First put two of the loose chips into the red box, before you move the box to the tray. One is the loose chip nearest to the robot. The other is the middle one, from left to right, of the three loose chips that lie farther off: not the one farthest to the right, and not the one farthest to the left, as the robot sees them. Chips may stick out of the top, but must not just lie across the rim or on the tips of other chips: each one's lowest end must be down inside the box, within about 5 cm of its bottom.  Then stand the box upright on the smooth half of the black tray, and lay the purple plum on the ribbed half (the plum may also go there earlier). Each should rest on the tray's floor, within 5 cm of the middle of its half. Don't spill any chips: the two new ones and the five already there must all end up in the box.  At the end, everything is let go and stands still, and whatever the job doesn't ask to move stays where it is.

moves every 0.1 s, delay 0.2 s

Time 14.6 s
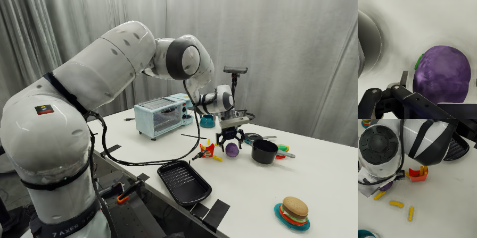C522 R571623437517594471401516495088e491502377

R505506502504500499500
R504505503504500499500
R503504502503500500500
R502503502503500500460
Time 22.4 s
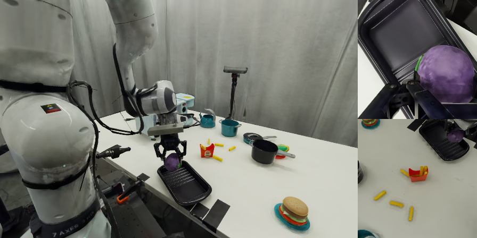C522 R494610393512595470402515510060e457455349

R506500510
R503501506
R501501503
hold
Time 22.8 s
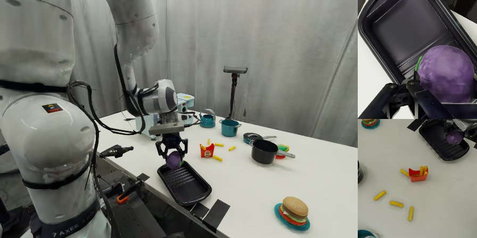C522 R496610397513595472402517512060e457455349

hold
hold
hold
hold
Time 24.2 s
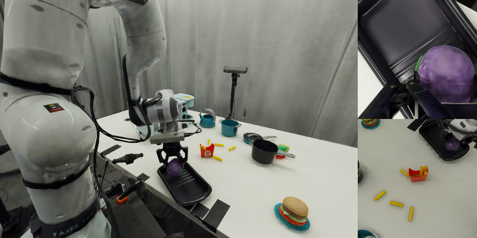C522 R496621397513595472402517512060e463460357

R500504502
R500502502
R500501502500500500528
R500500501500500500528
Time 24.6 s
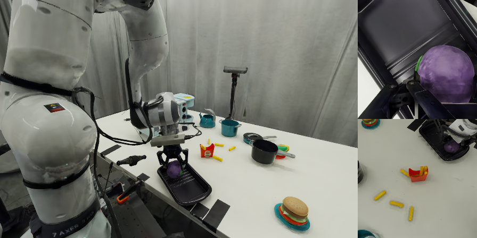C522 R496623397513595472402517512060e464462359

R500500501500500500528
R500500500500500500520
R500500500500500500512
hold
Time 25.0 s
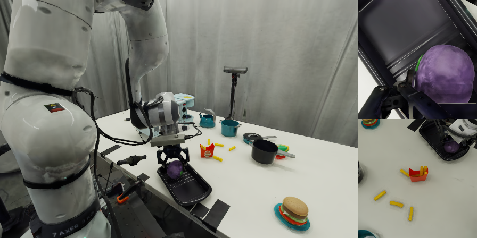C522 R496623397513595472402517512086e464462359

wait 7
R500497501
R499493501
R499485502
R498477503
R497467503
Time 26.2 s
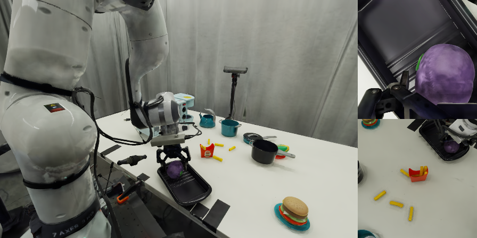C522 R497622398513595473402517512088e463461358

R495460502
R497455502500496503500
R499453502501493506500
R506456502504488511500
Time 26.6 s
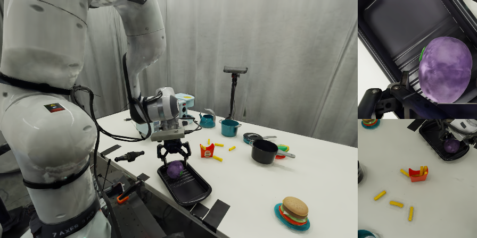C522 R497615401514595474402518513088e461459355

R512460502506484514500
R519466502508481515460
R524471504509480515460
R526476507511479515460
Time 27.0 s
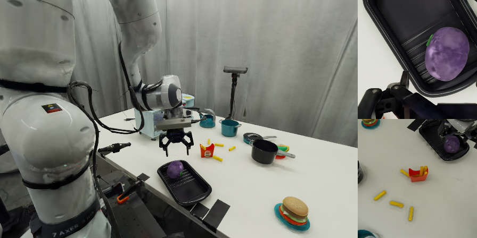C522 R501605405507598481400507501084e458455349

R527480511512478515460
R528484513513478514466
R529487514513478514475
R529492516513478513484
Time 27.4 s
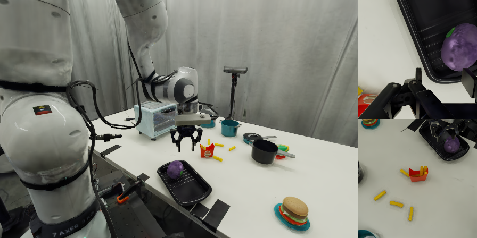C522 R511599408496600495402495479043e460454345

R530495518514478513494
R531499519515478513500
R531500520516478513500
R532502521518478512500
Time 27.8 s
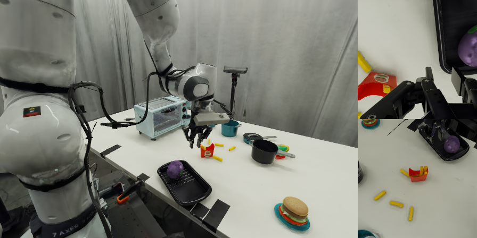C522 R520597411488599504408490462031e465456345

R533503522519479512500
R533505523520479511500
R533505524520479510500
R532507524521480509500
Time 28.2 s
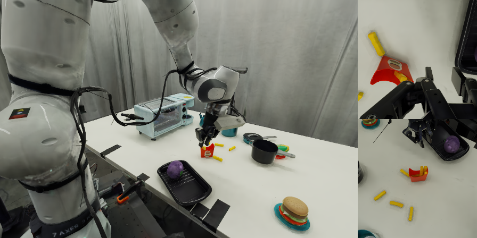C522 R531598415477596515419490443032e475461346

R532508525521481509500
R532511525519484508500
R532512524517487507500
R530515524513491505500
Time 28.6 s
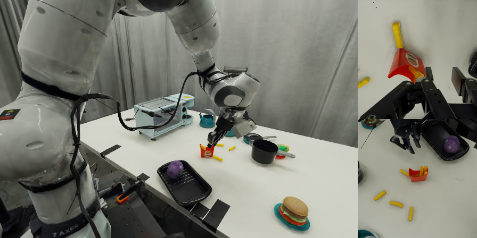C522 R540602419468591524431495428032e486469347

R526515522510495504500
R519511519508496504500
R513510516507497503500
R510508512506497503500
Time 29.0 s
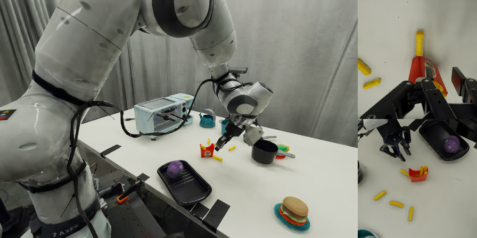C522 R549609423464589529434498425032e495478348

R508506510505497502500
R506504508505497502500
R505502507505497502500
R503502506504497502500
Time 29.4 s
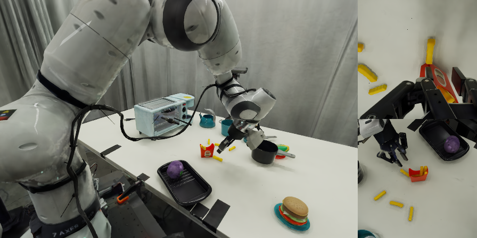C522 R551612425464588530434498425032e498483349

R503502505504497502500
R502503505504497501500
R502502504504497501500
R501500504504497501500
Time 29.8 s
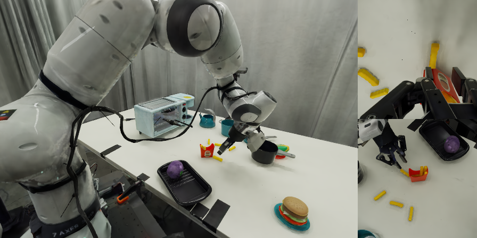C522 R552615426463588530434498425032e500485350

R502497504504497501500
R502496504504497500500
R502495504504497500500
R501495503503497501500
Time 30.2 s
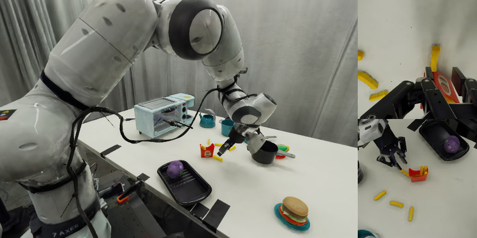C522 R552616426463588530435499424032e500486350

R500496502503498501500
R500497500
hold
hold
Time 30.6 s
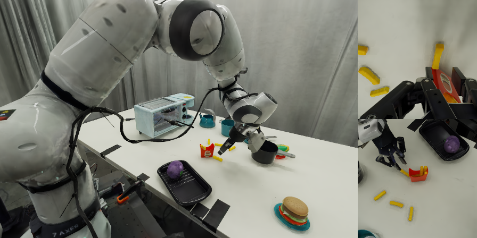C522 R552615427462587532437501423032e500486350

hold
R498500502
R499500502
hold
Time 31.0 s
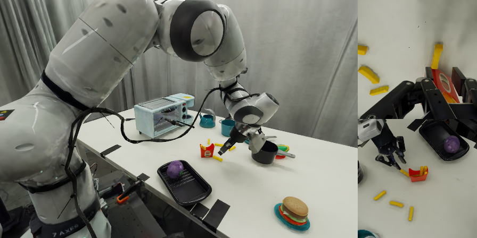C522 R552615426461587532437501423032e501486349

hold
hold
R499508501500503500500
R499515501500505500500
R499515500499505500500
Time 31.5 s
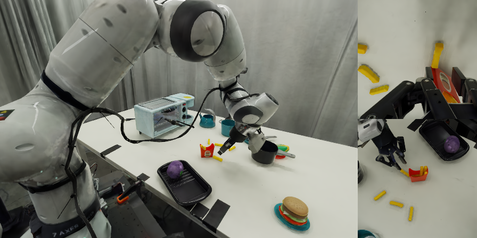C522 R552615427461586532436500423032e501487349

R501518500499504499500
R502517499499503498500
R503516500499503498500
R503513500499502498500
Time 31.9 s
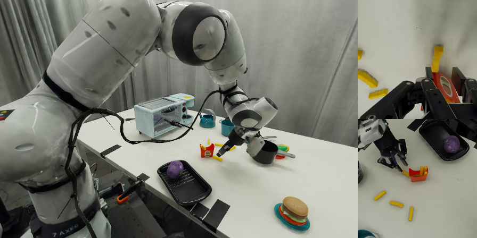C522 R551620427460586533435499424032e502489349

R504512501499502498500
R505512501499502498500
R505511501500502497500
R505511501500502497500
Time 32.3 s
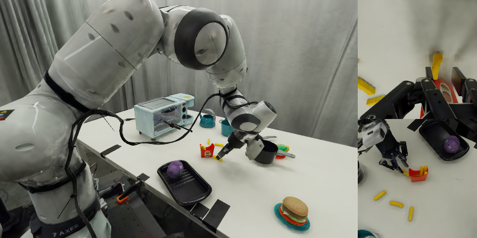C522 R550622426460585533434499425032e503490350

R505510501
R504508501
R504506502
R504504502
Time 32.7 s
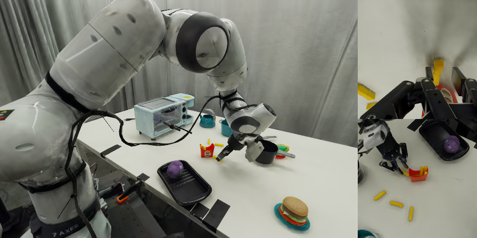C522 R551624426461586534434499425032e504491350

R504503502
R504503502
R504503502
R503503501500500498469
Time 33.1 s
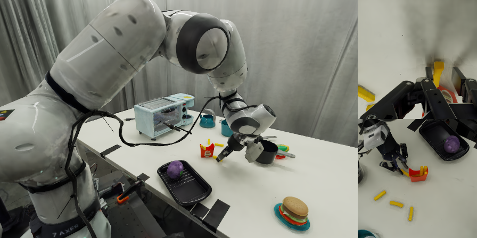C522 R551625426461586534433499426032e504492350

R501502501499500499469
R500501501499500499472
R500500500499500499481
R500500499499500500490
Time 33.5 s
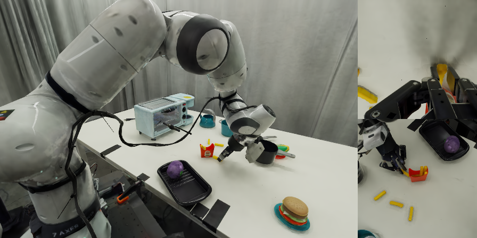C522 R552625427463586534433501426011e504492350

R500500498499500500490
R500500498499500500490
R500500498
R500500498
R500500498
R500500498
R500500498
R500500498
R500500498
R500500498
R500500498
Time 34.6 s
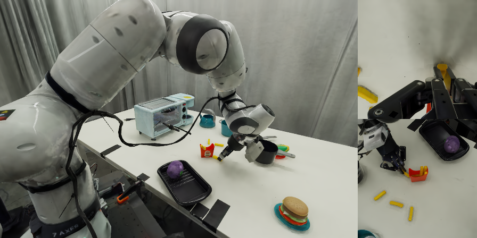C522 R552625427463587534433501426011e504492351

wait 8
R501497497
R503495495
R508489492499499496490
R512483489498498492490
R514474488496496485490
R515467488494495480490
